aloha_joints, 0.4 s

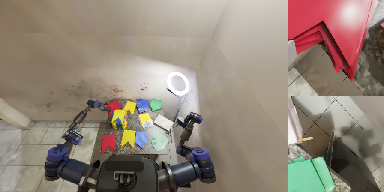R joints 122 -82 -56 -109 -13 139 18, 418 -477 178, 2 0 -100, -71 -70 -1, 90. L joints 44 61 -58 -65 -51 69 15, 713 373 103, 36 -33 -87, -68 -74 0, 84. Camera -96 -66 1356, 63 -1 -78, 1 -100 2
[0.764, 1.069, -1.017, -1.137, -0.887, 1.205, 0.262, 0.93, 2.125, -1.431, -0.984, -1.908, -0.234, 2.421, 0.312, 1.00]

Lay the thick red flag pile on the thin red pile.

[0.738, 1.094, -0.985, -1.079, -0.876, 1.222, 0.261, 0.93, 2.125, -1.431, -0.984, -1.908, -0.234, 2.421, 0.312, 1.00]
